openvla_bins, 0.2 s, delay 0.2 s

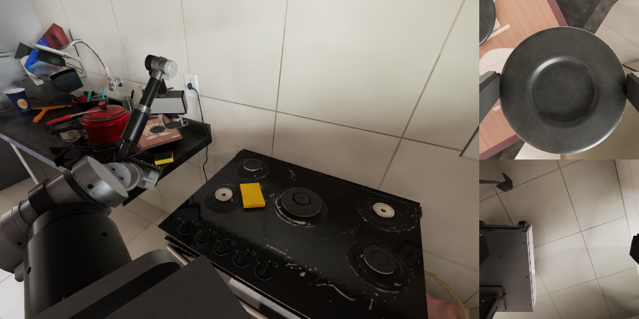R 566 516 169, 2 81 59, 63 45 -63, 82. L -289 -158 989, -1 53 85, 100 -3 3, 69. Base. Head 51 34. Camera 623, 1 -83 -56

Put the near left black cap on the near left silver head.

128 128 128 128 128 128 255 169 141 116 128 140 136 172 128 128 128 128 128
